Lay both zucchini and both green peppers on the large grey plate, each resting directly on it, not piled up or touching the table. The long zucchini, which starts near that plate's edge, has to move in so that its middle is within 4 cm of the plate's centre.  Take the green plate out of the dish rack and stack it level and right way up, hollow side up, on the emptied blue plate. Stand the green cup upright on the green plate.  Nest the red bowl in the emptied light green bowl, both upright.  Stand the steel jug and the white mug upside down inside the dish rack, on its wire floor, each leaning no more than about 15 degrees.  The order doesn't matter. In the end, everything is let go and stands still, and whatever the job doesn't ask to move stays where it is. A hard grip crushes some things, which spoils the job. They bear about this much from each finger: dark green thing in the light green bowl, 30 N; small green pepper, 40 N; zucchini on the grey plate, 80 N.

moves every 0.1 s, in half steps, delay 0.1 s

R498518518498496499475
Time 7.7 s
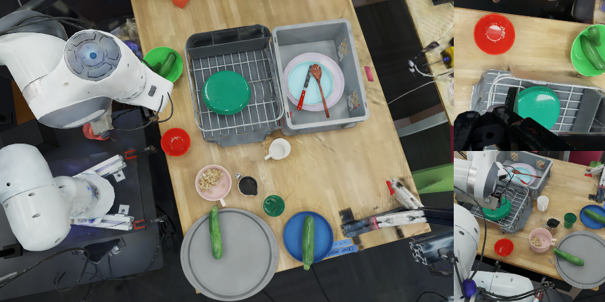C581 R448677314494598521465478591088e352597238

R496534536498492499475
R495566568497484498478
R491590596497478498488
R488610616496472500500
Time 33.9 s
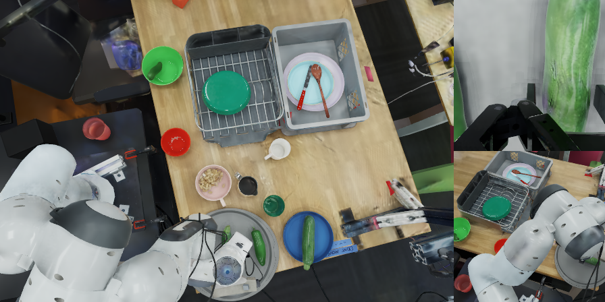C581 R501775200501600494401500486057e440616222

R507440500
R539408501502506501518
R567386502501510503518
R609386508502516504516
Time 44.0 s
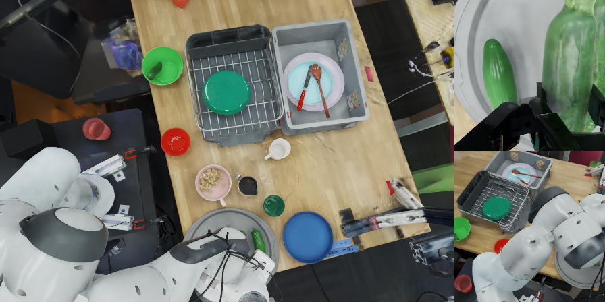C581 R505759196498600509400499493041e432611218

R342548506499488497490
R379566511499490497490
R423562513498492496490
R451556509497492498490
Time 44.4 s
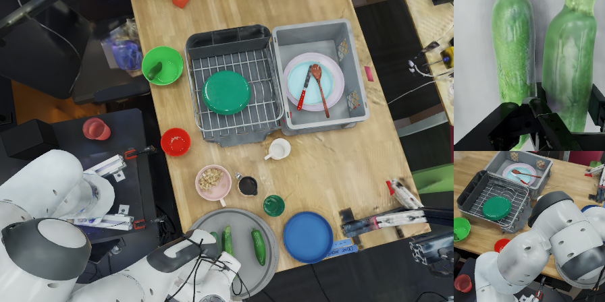C581 R487768196498599511401499490041e428609215

R468542506497492498490
R476532504496492500490
R480516502496492500490
R484508499494492498490
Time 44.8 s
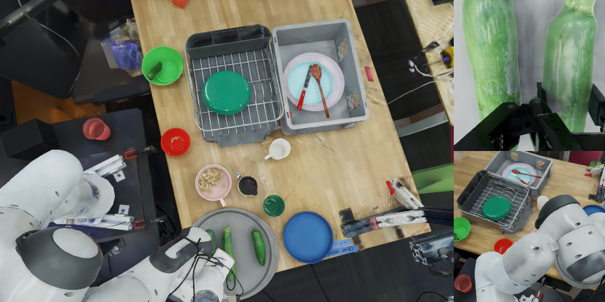C581 R485773197499599512401500490041e429612213

R485502498494492498490
R485500498494492498490
R482500498494492498490
R482500498494494498490
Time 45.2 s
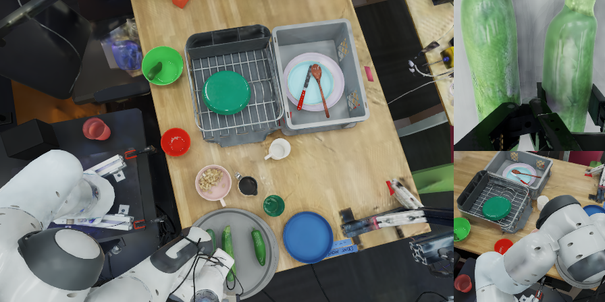C581 R486774197499599511401500489041e430613212

R483500501496494500519
R482500503497496501519
R482498503499498502519
R486498503499500502513
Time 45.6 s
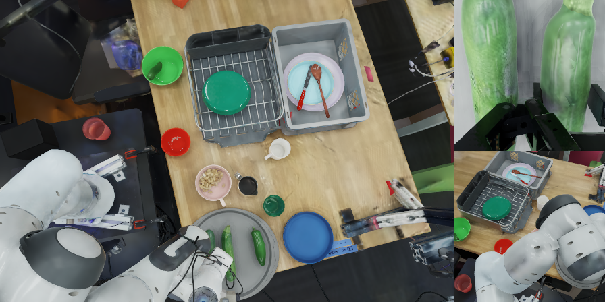C581 R484774197499600510401500487056e430613213

R493494503
R501492503
R501492503
R502494501
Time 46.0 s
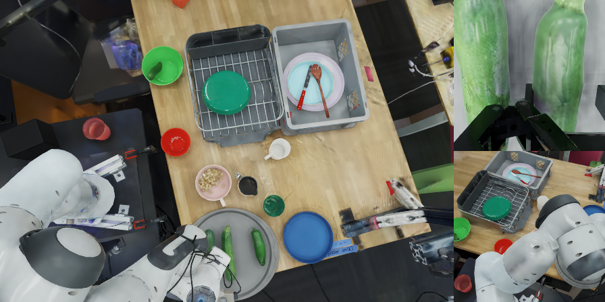C581 R483774197499600509401500486060e430612213

hold
hold
hold
hold
